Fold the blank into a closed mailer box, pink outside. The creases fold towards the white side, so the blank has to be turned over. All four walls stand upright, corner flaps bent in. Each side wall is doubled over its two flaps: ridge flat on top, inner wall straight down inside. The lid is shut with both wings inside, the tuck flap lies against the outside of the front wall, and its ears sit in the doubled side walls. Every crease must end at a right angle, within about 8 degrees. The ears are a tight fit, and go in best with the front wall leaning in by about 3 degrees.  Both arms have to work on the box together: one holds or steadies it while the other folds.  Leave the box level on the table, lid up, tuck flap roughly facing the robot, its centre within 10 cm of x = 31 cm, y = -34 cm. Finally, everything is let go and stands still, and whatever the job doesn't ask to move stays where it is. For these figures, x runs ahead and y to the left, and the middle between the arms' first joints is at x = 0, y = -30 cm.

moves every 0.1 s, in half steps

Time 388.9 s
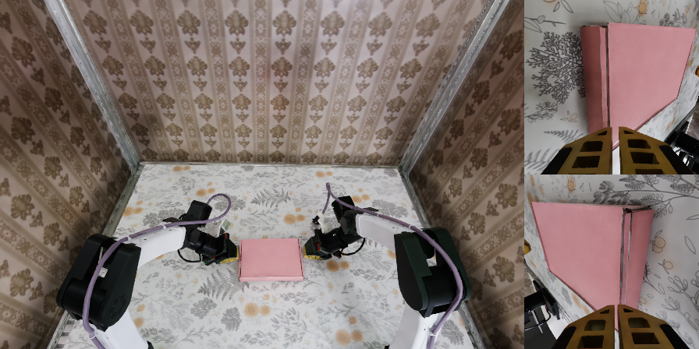C548 R532701348432573495573568504000 L482699345568574502574432505000

L498506497
L498504497
hold
hold
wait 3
R496502501500504500500 L506500505500502500500
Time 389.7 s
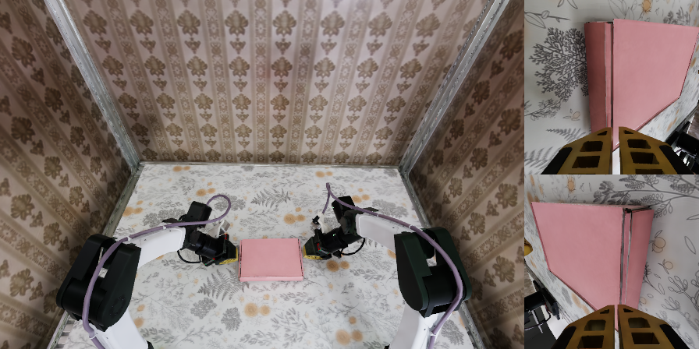C548 R532701348432573495573568504000 L481699344567574502574433505000

R491500501500506500500 L514500509
R487500502500508500500 L519502513500506500500
R486498501503510500500 L523502515500506500500
R487498499504508499500 L523502518
R486502495 L522510514
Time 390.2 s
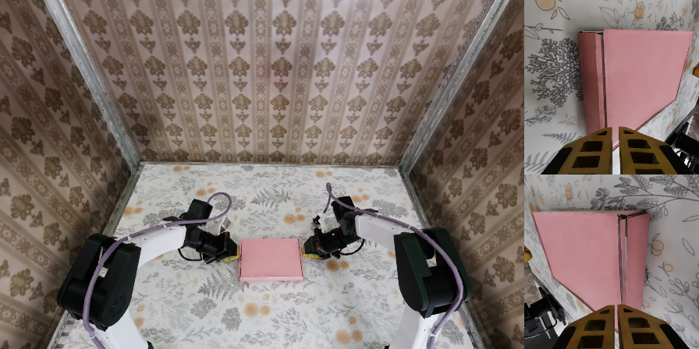C548 R531701349432573497573568497000 L482698346568574503574432504000

R488502497 L521518509496504501500
R488506497506500498500 L520522510
R489508495506498498500 L522520514
R491508494506498498500 L521516515
R494508492 L520510518
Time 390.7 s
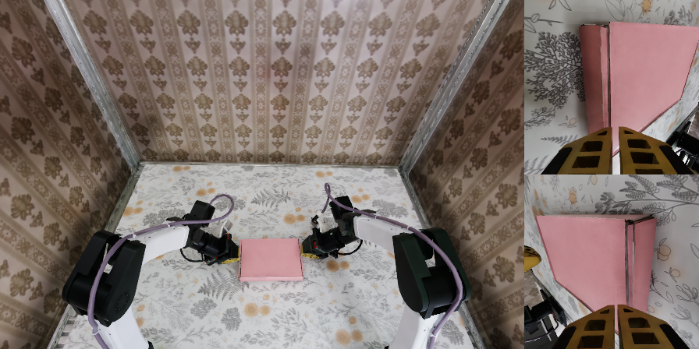C548 R530701349431573499573569497000 L483700345567574500574433505000

R496508491 L518508519
R496508491 L518506519
R494506492 L518506519
R496504495 L518506519
L516506516
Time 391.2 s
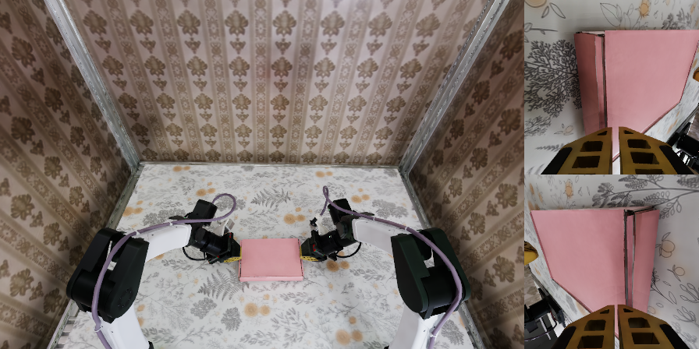C548 R529702348431573498573569498000 L484701347567574500574433504000

R502496503 L509504509
R502498503 L504502505
hold
R503504500
R502504499
